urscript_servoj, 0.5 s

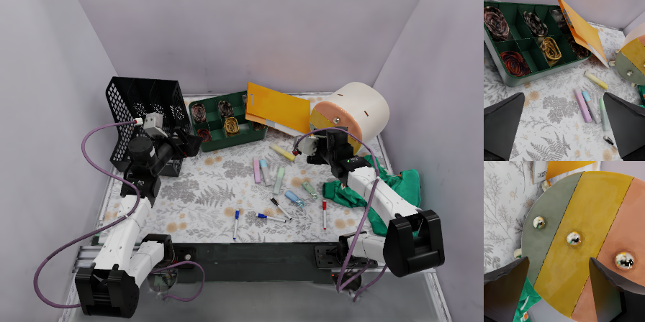R joints 14 70 44 -11 6 -73, 366 -268 164, 80 8 -60, 60 -14 79, 68. L joints -4 51 39 1 20 -27, 320 211 258, 90 -39 -18, -26 -83 49, 90. Camera -185 24 955, 52 2 -86, 0 -100 -2
servoj([0.2426, 1.2303, 0.7686, -0.1861, 0.1053, -1.2734]) # right
rq_move(62) # right
servoj([-0.0721, 0.8988, 0.6874, 0.0089, 0.3456, -0.4637]) # left
rq_move(0) # left

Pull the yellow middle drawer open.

servoj([0.2839, 1.3888, 0.7489, -0.0531, 0.1899, -1.8507]) # right
rq_move(86) # right
